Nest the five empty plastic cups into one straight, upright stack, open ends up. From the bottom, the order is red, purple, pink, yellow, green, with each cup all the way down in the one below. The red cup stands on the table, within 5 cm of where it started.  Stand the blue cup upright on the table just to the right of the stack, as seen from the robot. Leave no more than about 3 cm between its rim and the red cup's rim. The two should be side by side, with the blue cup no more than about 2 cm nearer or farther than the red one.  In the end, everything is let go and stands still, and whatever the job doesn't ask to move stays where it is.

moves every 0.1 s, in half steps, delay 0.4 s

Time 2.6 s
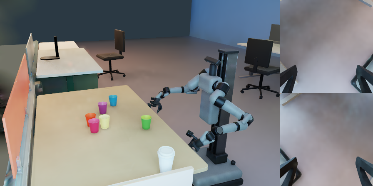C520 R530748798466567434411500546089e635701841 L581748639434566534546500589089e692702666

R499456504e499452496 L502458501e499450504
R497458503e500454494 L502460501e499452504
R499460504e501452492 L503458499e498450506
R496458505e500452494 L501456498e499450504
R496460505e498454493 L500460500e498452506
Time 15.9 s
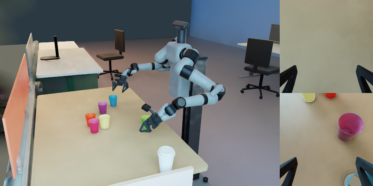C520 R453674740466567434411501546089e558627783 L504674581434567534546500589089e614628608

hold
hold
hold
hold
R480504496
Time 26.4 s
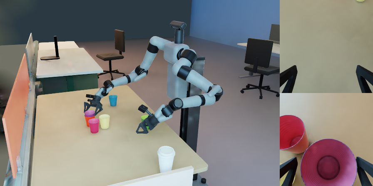C520 R409689666466565432411500545089e503630733 L500674578434567534546500589089e610628605

R587538433507544483500
R574536440504538487500
R545520464505528491500
R531512474504520493500
R516508490503510497500
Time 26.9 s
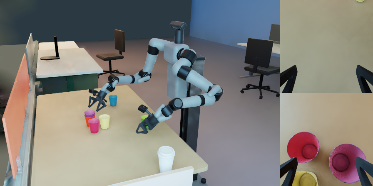C520 R419680658450573453431499572089e510637728 L499674578434567534546500589089e610628605

R507506498e514504481
R507508504e511504491
R510508501
R506502500
R504500499
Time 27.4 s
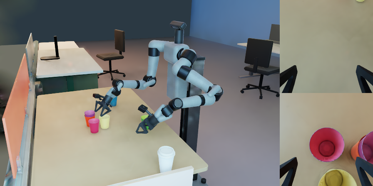C520 R427683649445576465445499584089e518642714 L500674578434567534546500589089e610628605

R504500499
hold
hold
hold
hold
hold
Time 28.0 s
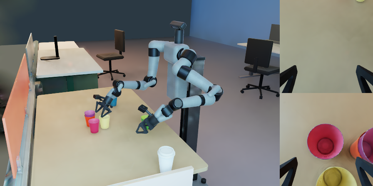C520 R428685650446577466445499584089e519643712 L500674578434567534546500589089e610628605

R503514499
R503532499
R490554493
R478566484
R461542479e477474455
R456518473e468464450
R467506473
R474498477
R480494491499500502495
R486490498499500504495
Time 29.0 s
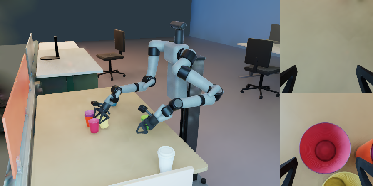C520 R424695648446577466446499584089e517641708 L500674578434567534546500589089e610628605

R494494500501500503490
R495496503501500503490
R495496503501500503490
R495496503501500503490
R495496503501500503495
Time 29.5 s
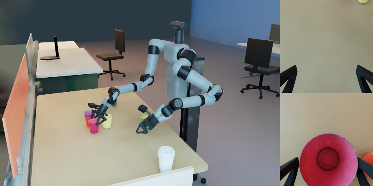C520 R420697643448578465446501584083e513636703 L500674578434567534546500589089e610628605

R497498501500500500495
R497468501500500500495
R498438499500500500505
R496394501499486502500
R499374502500470500500
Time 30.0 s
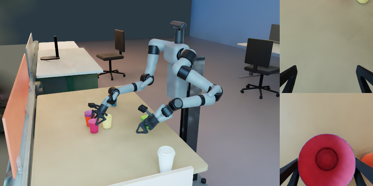C520 R420697644447578466446500584076e513636703 L500674578434567534546500589089e610628605

R484366529499462502500
R477368545501458503500
R467404577504456501500
R457434602504456501500
R453486607503466503500
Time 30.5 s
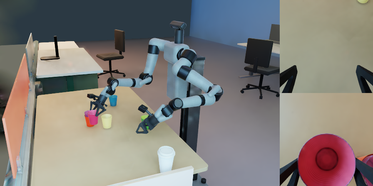C520 R420677644452577458435501576076e509635710 L500674578434567534546500589089e610628605

R461524595504474501500
R486546550501486496500
R500548519
R506524494
R507510490
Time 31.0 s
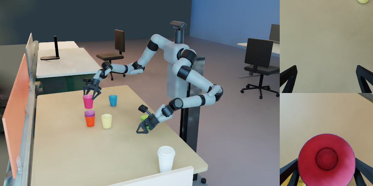C520 R409659662467576444413499550076e496621734 L500674578434567534546500589089e610628605

R506502496
R505502497
R505502497
R504502499
hold
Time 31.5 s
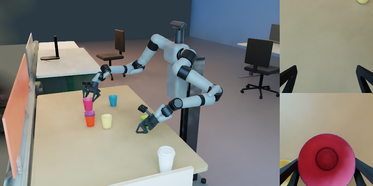C520 R408666668470577443412501547076e497620738 L499674578434567534546500589089e610628605

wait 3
R504518501502500501500
R508538502
R506558502
R503570505
R500562500
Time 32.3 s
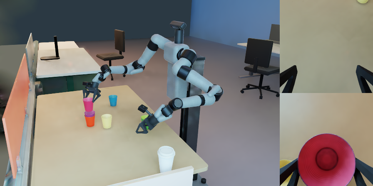C520 R409667667471577443411501546076e497621737 L499674578434567534546500589089e610628605

R499552497
R497536497
R496526499
R496510499499500502515
R496500499499500502515
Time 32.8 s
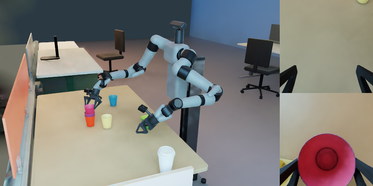C520 R410681668472578444411501546076e499624736 L499674578434567534546500589089e610628605

R496496501501502503511
R495496503
R495496503
hold
hold
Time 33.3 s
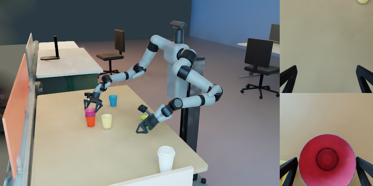C520 R410686667472578443411501545088e499625734 L499674578434567534546500589089e610628605

R500472500
R500448500
R512416502
R527400507
R563436507
R592490515
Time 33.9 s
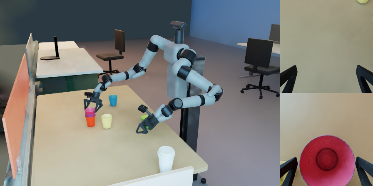C520 R410684667471578444411500546089e500626735 L499674578434567534546500589089e610628605

R611554521500500494500
R610584525502500492500
R589576518
R573560509
R546542506
